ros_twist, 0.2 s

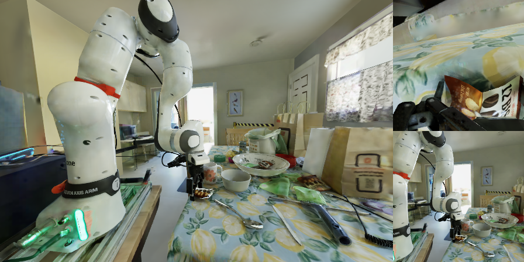R 302 185 -1, 0 0 -100, 44 90 0, 88. Camera 278 -375 347, 6 99 -9, 100 -6 -3

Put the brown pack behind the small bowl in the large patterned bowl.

twist: {linear: {x: 0.002, y: 0.001, z: 0.002}, angular: {x: 0.00, y: 0.00, z: 0.00}}
gripper: {position: 0.083}
